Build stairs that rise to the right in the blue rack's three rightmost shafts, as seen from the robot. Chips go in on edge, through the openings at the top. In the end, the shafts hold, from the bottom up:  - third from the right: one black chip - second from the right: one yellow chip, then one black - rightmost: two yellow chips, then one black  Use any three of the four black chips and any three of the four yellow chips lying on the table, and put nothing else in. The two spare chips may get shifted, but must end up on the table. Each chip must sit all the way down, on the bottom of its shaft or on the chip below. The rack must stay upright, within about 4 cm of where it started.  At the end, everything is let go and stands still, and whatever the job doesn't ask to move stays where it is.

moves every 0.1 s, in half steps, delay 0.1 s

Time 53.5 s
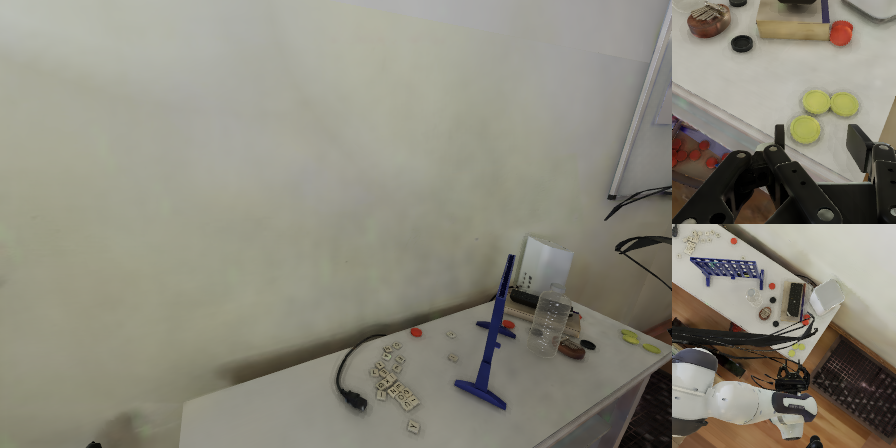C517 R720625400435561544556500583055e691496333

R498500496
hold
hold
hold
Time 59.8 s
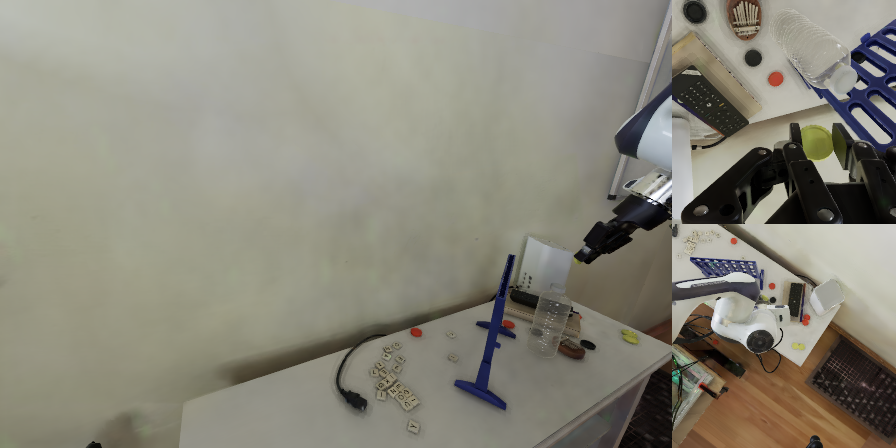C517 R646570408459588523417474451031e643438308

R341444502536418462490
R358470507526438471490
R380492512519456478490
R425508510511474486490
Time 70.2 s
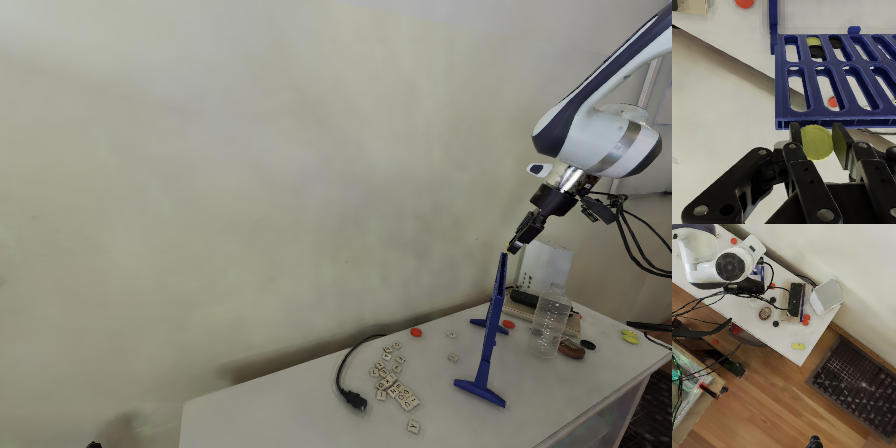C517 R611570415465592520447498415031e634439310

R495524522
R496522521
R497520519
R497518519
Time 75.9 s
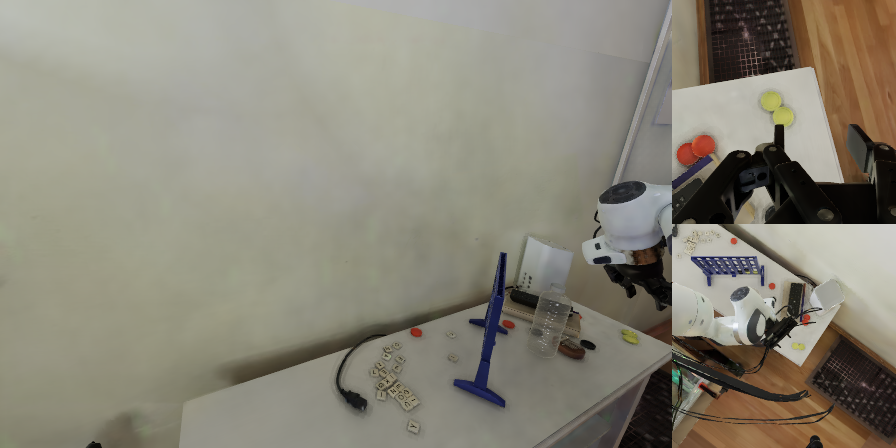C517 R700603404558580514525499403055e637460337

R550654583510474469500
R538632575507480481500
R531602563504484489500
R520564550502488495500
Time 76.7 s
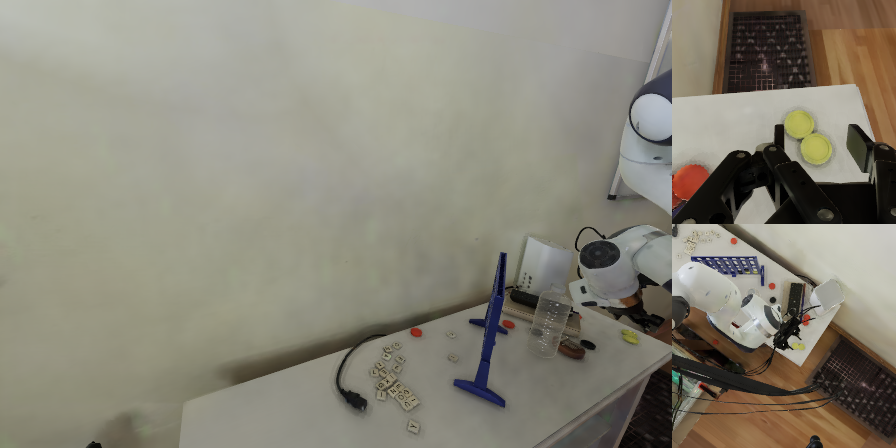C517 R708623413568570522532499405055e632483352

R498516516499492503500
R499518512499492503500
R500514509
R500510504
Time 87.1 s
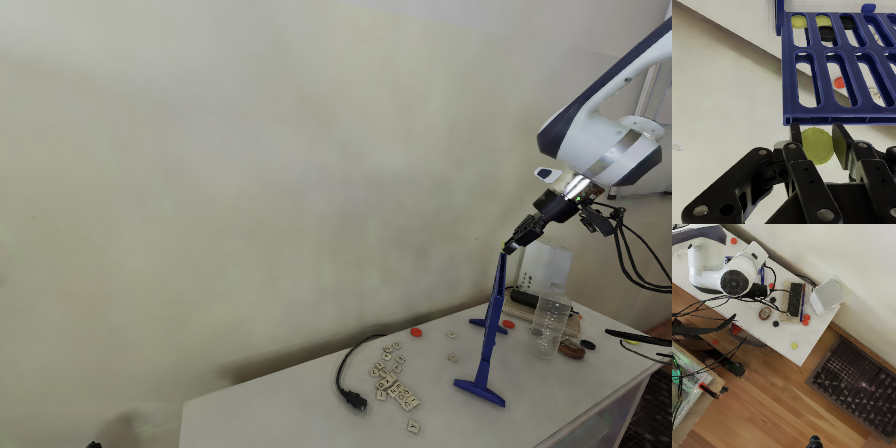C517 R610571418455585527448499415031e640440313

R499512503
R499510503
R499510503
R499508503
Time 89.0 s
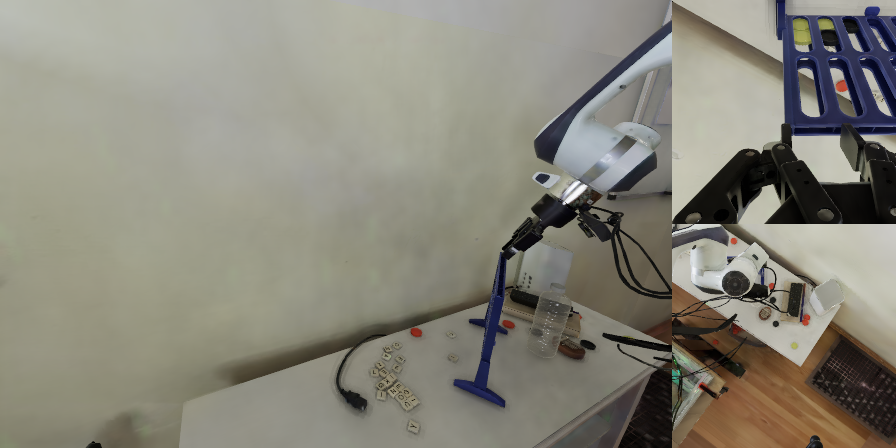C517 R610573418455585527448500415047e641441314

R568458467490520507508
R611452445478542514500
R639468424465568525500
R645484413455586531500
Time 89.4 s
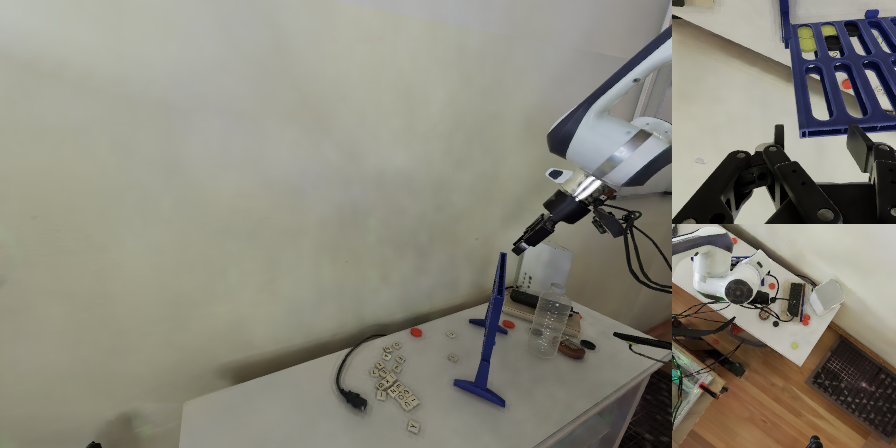C517 R622570417455585529435492425055e642439311

R624504415451598537500
R601516422448602541500
R580524433447602544500
R568526441448602545500
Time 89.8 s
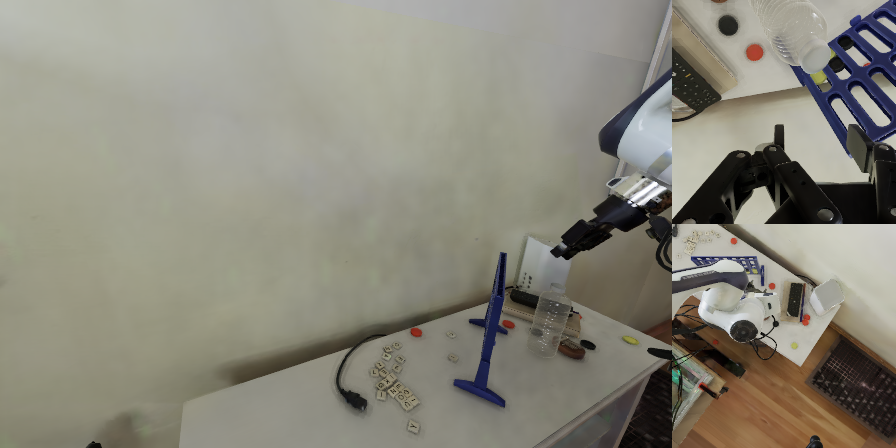C517 R642572408455583533412464470055e645438307

R560528449449604547500
R556534455450604549500
R552540459451602553500
R549544463452602554500
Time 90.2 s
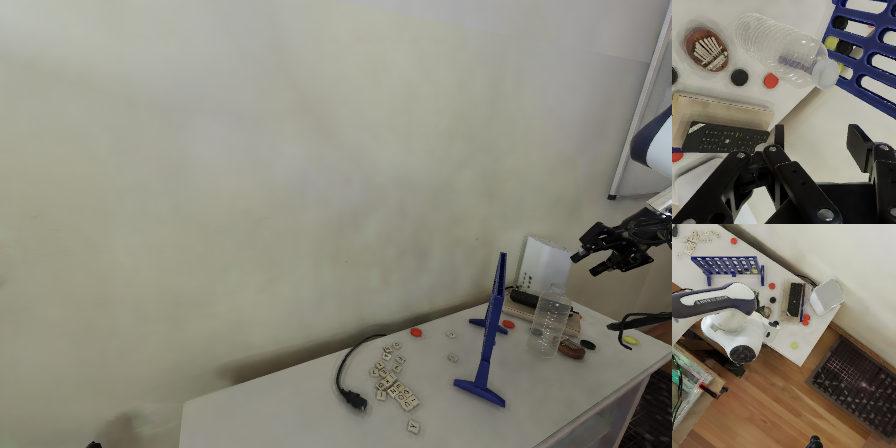C517 R652577404455581538421444526055e649439308

R548546465453600556500
R547548468452600559500
R544550471454600563500
R546550475457600565500
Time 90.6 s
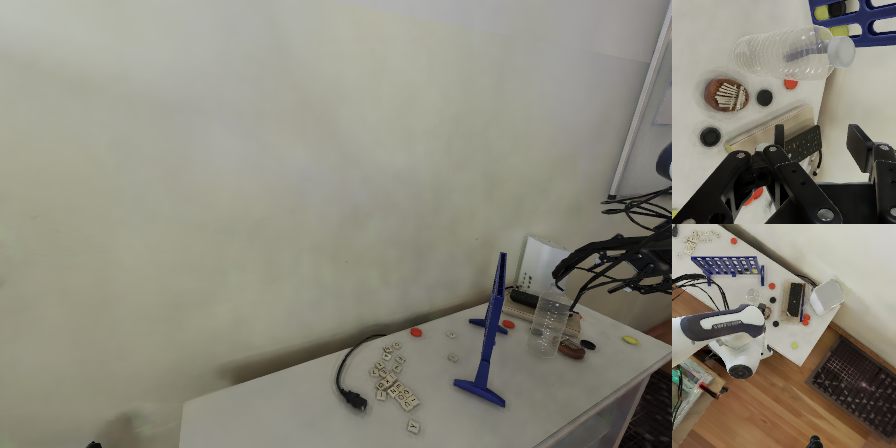C517 R660585400455578544463439571055e654442311

R546556479458598567500
R550560484461596570500
R552570490462594572500
R556580492464594576500
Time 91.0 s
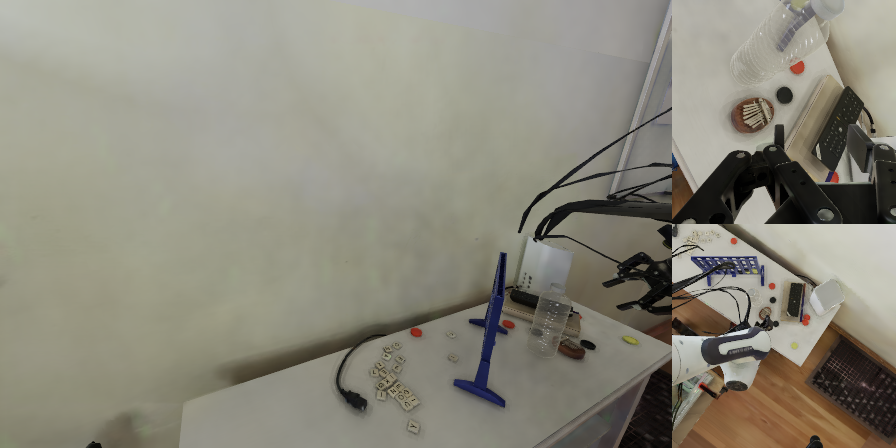C517 R668594396455573552521452585055e662447316

R558604498465592577500
R560624501466590581500
R544632515473574571500
R529636526478560563500
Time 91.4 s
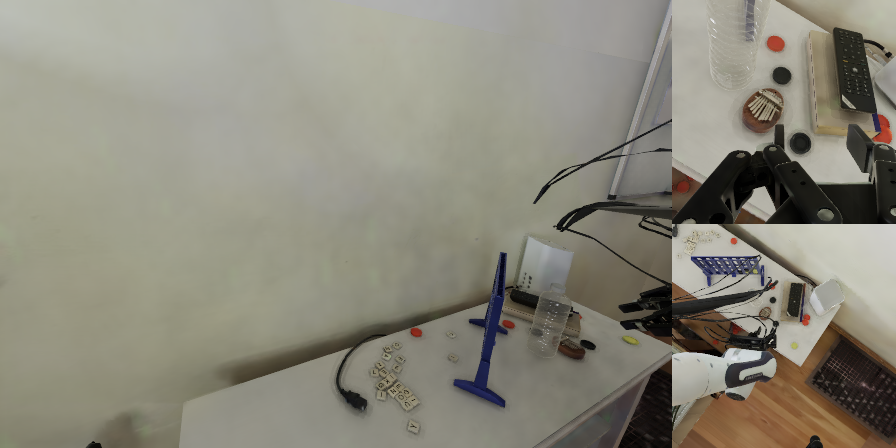C517 R677610395456567560569482570055e673458323

R511608534487538543500
R499580536493522527500
R496540530497512517500
R495512522499506512500
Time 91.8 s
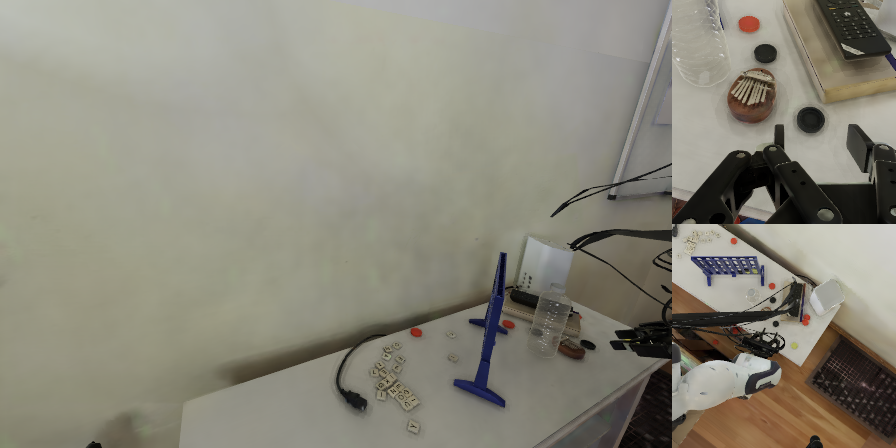C517 R678626398456563563580496560055e682471329

R496494515498504510500
R494488511498504510500
R494488507498504510500
R493490503498504510500
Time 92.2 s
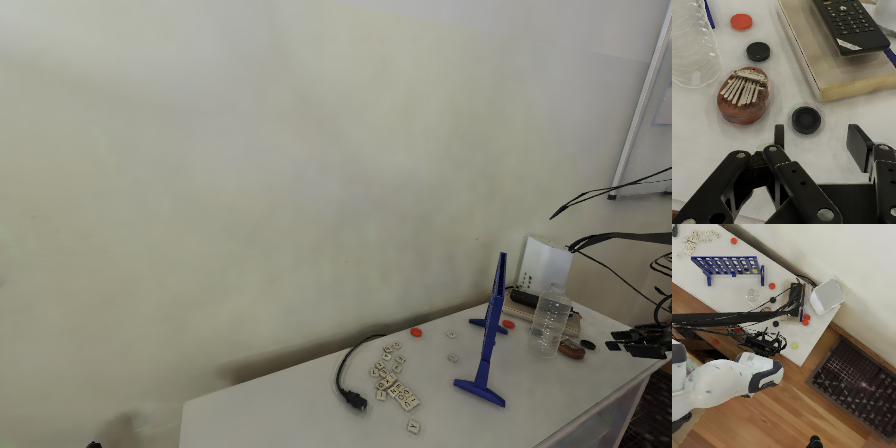C517 R678626400456563564581497559055e682474330

R492490501499502507500
R495492498
R497494497
R497494497
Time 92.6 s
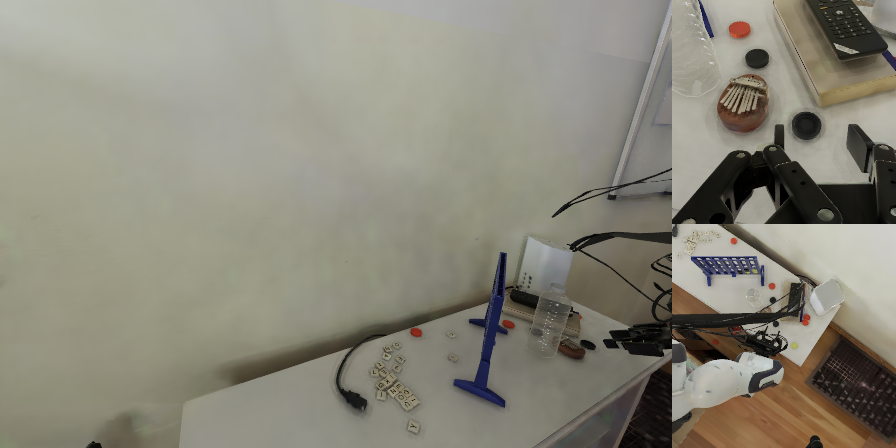C517 R678626400455562564582500558055e682474330

R498496496
R498496496
R498496495
R498496496
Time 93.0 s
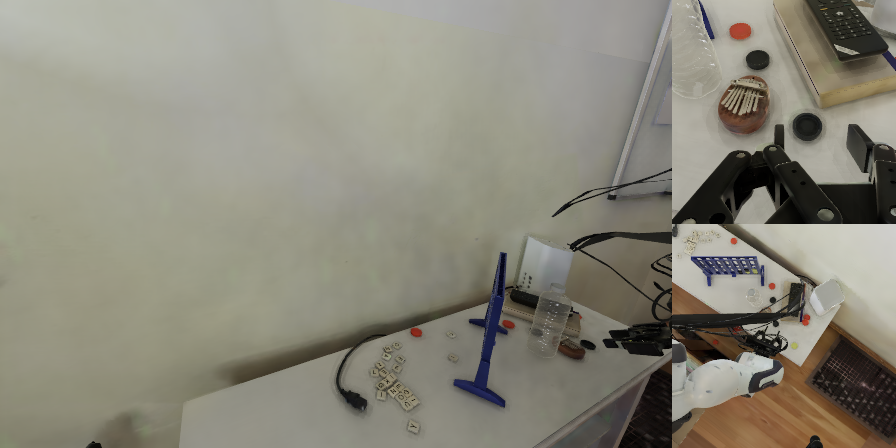C517 R678625400455562564582500558055e682474330

R500496496
R500496496
R500498496
R500498496
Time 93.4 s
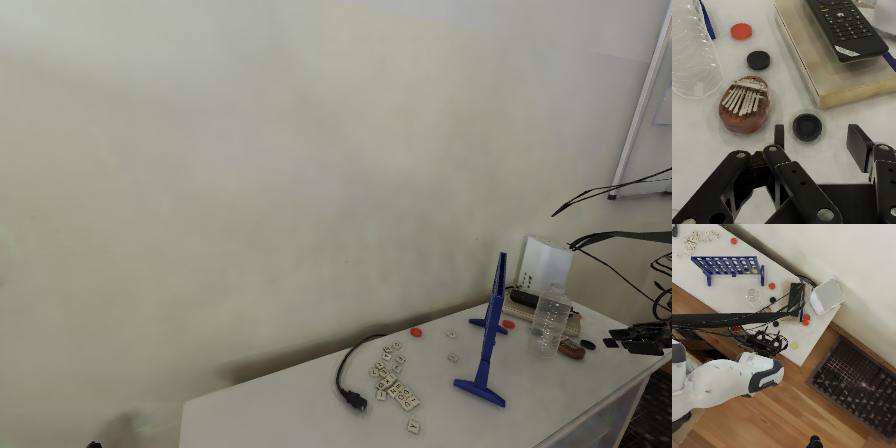C517 R678625400454562564581500558055e682473330

R498500496
R500500496
hold
hold
hold
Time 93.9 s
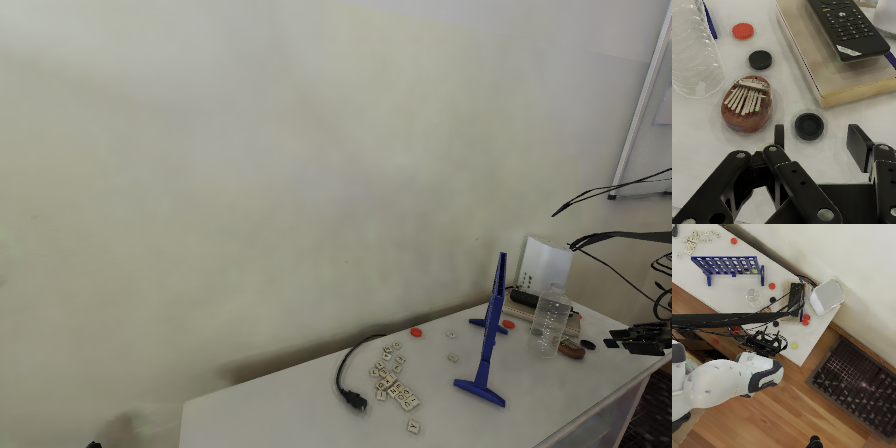C517 R677625400454562564581500558055e682473330

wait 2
R492510512
R487522524
R478534534
R476548544
R479554547
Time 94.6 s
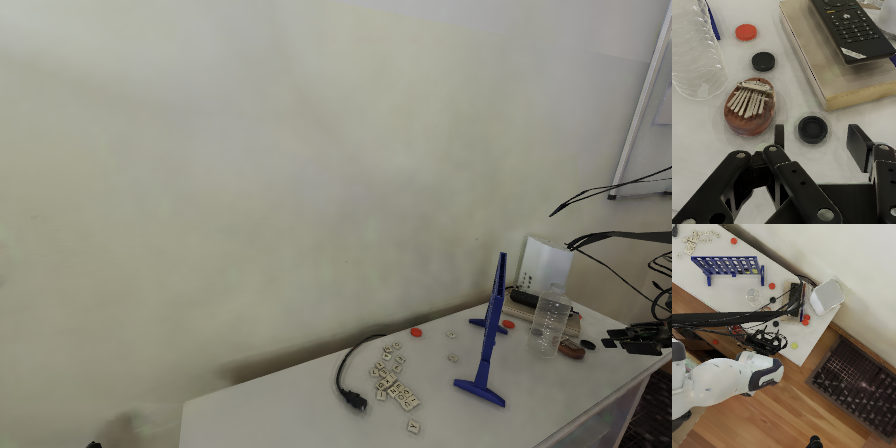C517 R675626401453562563580500560055e681474331

R485556544
R492552536
R501546530
R505542526500506496500
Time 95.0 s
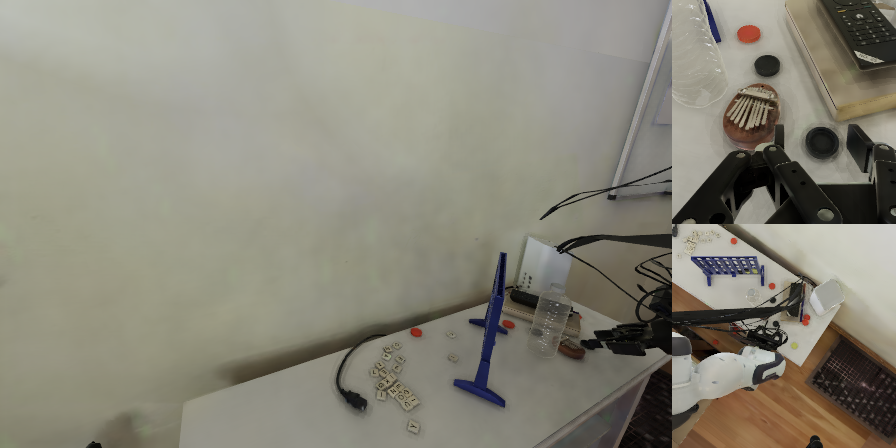C517 R672630404452561563580501560055e681478334

R506536524500506496500
R507534521500504496500
R506532519500504496500
R506532519500504496500
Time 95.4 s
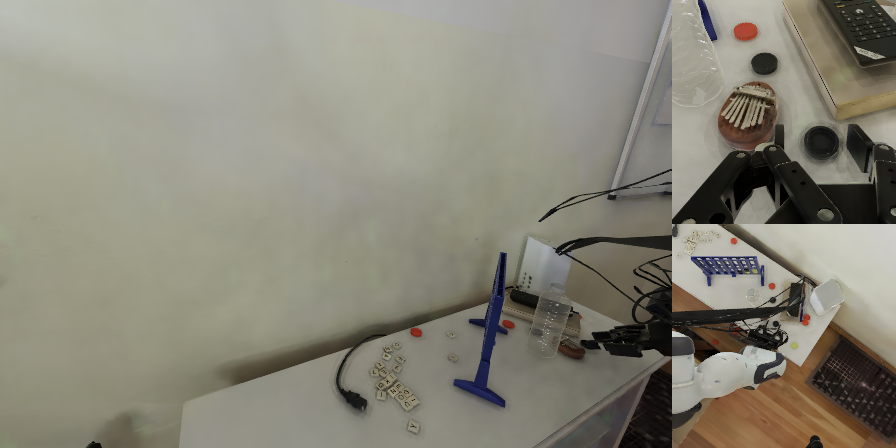C517 R672631405452561563580501560055e681479335

R506530517500504496500
R504528518500504496500
R503528516500504496500
R505526515500504496500
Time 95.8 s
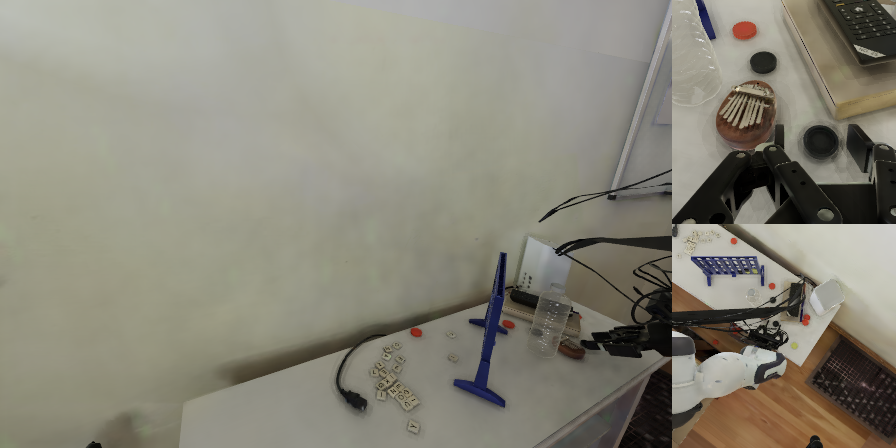C517 R672631406452561563580501559055e681480335

R504524514
R502520510
R502512505
R503504503
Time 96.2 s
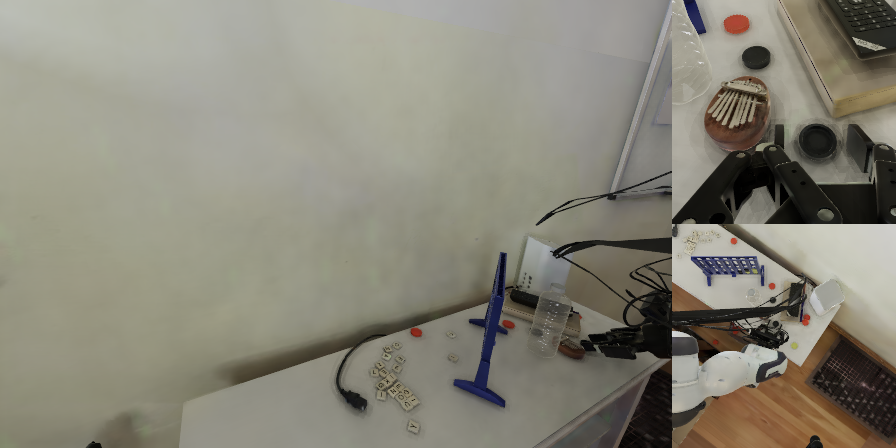C517 R672635407454562564581500558055e682482336

R500500500
hold
hold
hold
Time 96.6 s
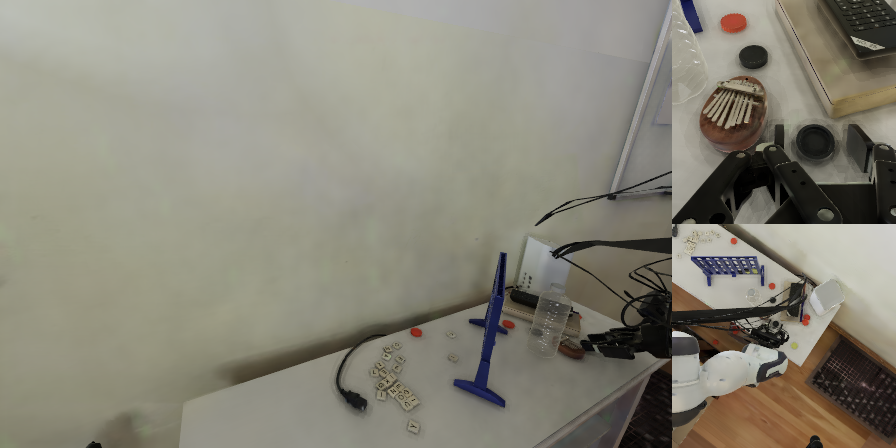C517 R673635408454562564581500558055e682483336

hold
R499500498500500500460
R499500498500500500460
R498500496498500501460
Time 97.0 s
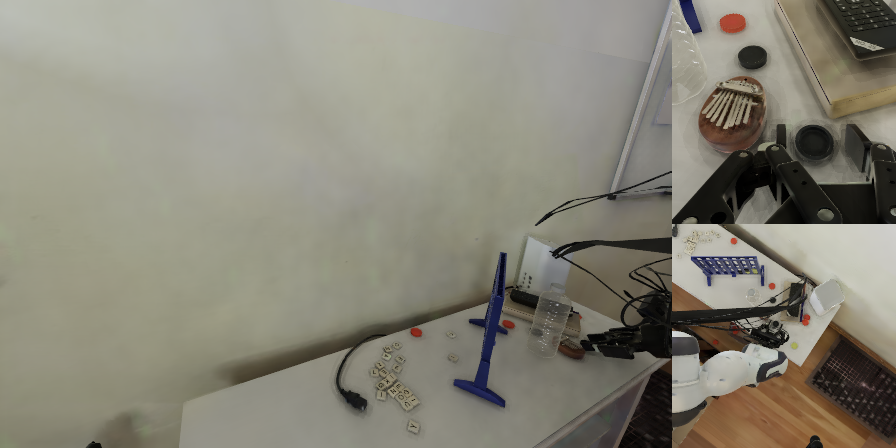C517 R673634408454561565581499558042e682483336

R498502495498500501460
R499504492498500501469
R499504492498500501470
R497484493497498499470
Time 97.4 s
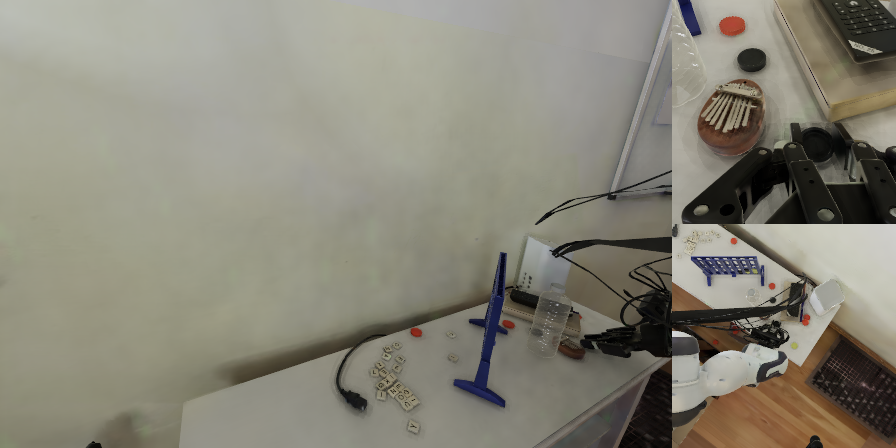C517 R673634408454561565581499558030e682483336

R497462493499496498490
R484414494505476478490
R472364495514456458490
R456332496521434440490
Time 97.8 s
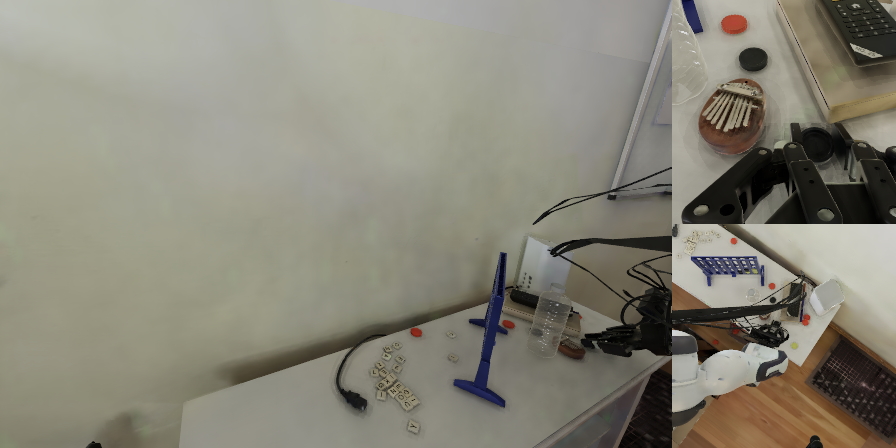C517 R672630409455563563577491564030e678477335

R446316492526420431490
R442328482527412429490
R445348475530406430490
R450370468530404431490
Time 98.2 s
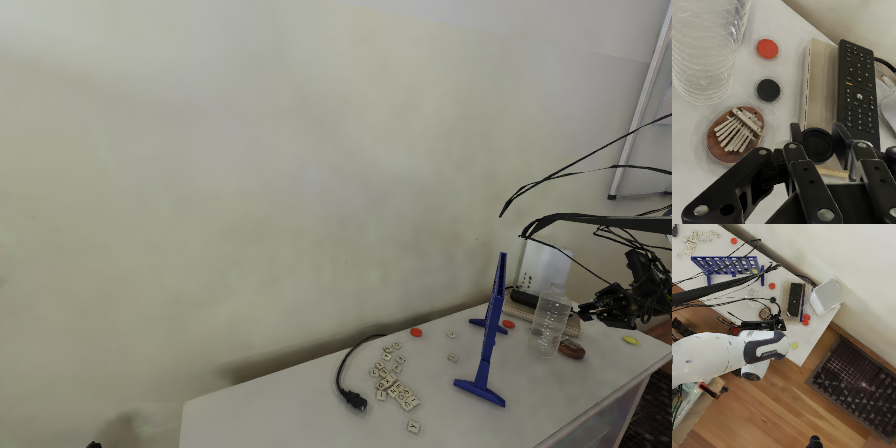C517 R665609412455572553536460584030e666461330

R458386466532402435490
R462398464534400439490
R464404468533398441490
R464408468534398443490
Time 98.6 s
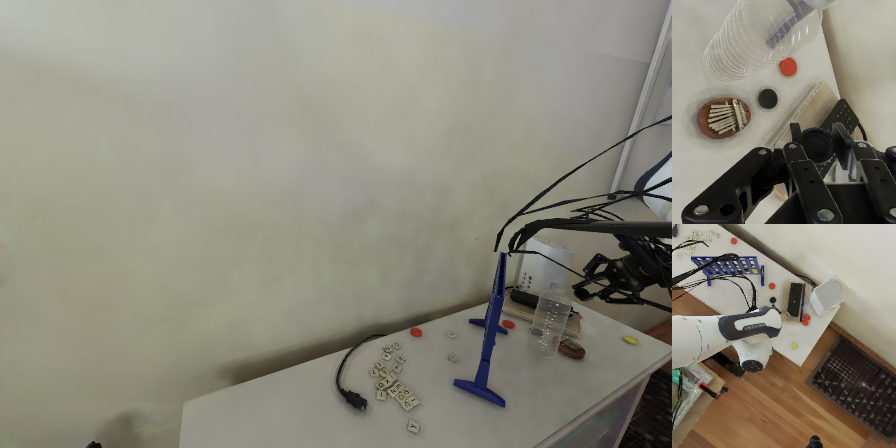C517 R659595411456579543478444580030e656450323

R463412471534396445490
R459414472535394447490
R459414472534394449490
R455416472535392451490
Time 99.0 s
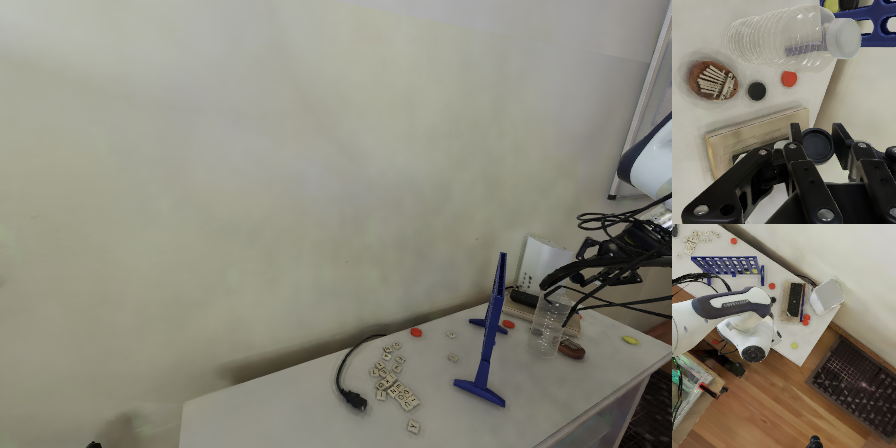C517 R653585411458584535429445544030e650444317

R453418473534392454490
R445418475535390456490
R439420477536390458490
R424422482535388460490
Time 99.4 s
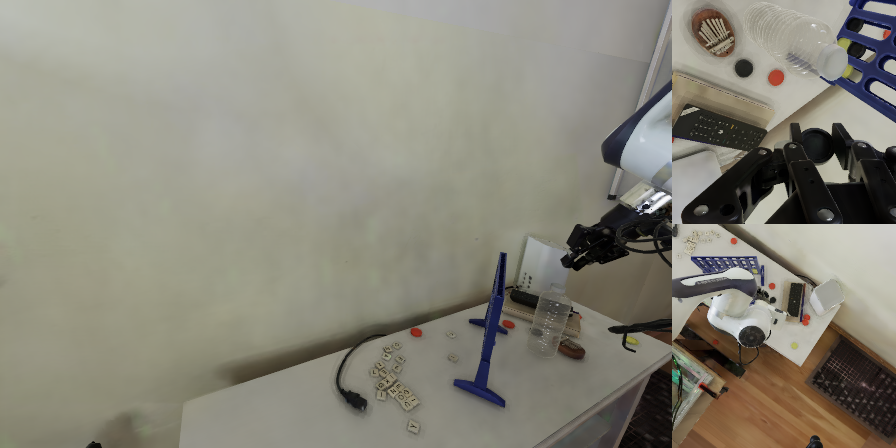C517 R645575411460587529408462489030e644440310

R414426484535388460490
R390436495534388463490
R372446503534388463490
R373470511528408470490
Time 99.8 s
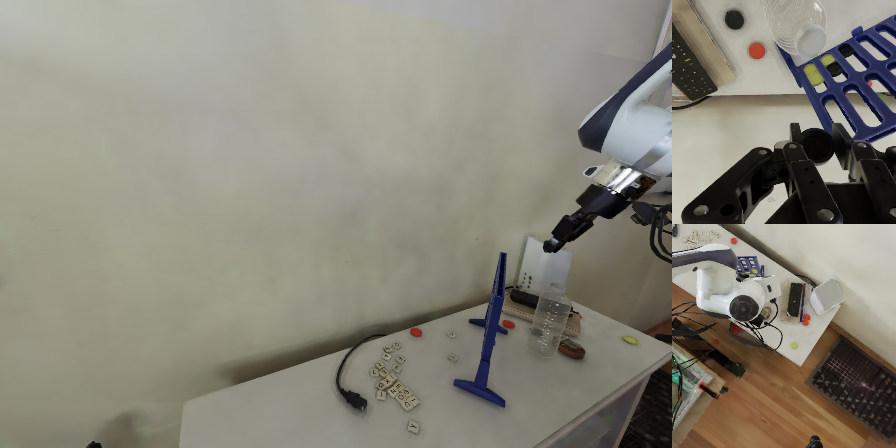C517 R628566413463590524425486436030e639437306

R383490522522426477490
R421508520513454485490
R454522521505474491490
R483526516502486495490
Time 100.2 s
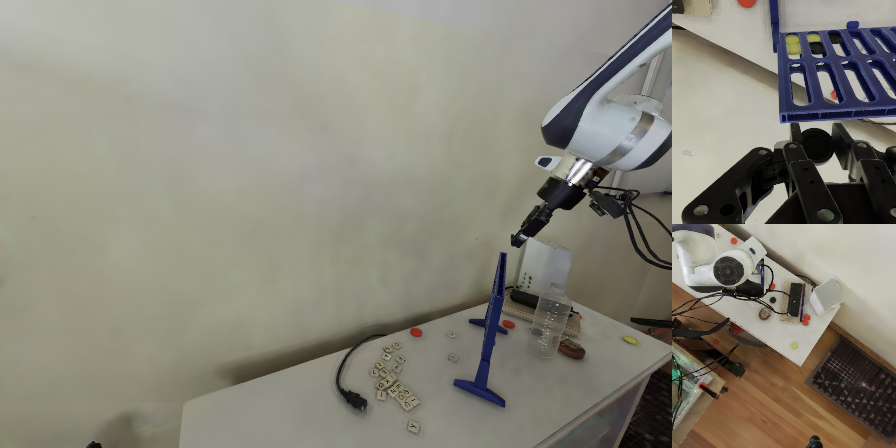C517 R611565415464591522445498417030e636437307

R496524515500492496490
R499518513500494496490
R498512510499494498490
R499504507499494498490
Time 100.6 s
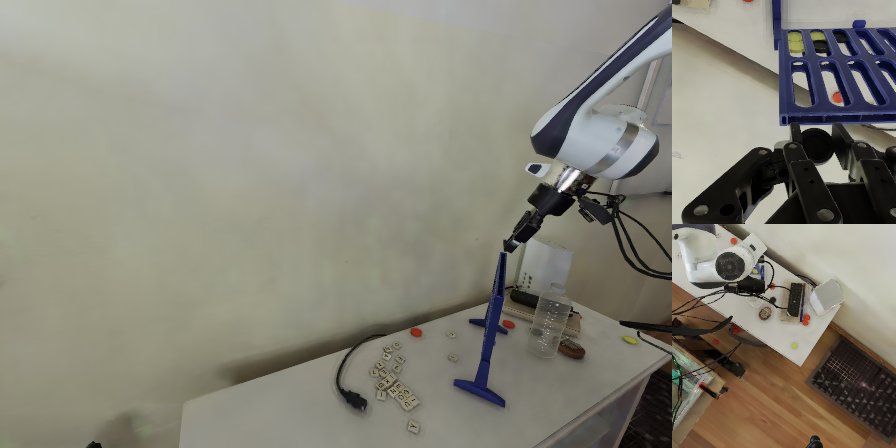C517 R610570417465591522446499416030e636439311

R502500504499494498490
R503496503501494497490
R503496503501494497490
R504494500501494497490
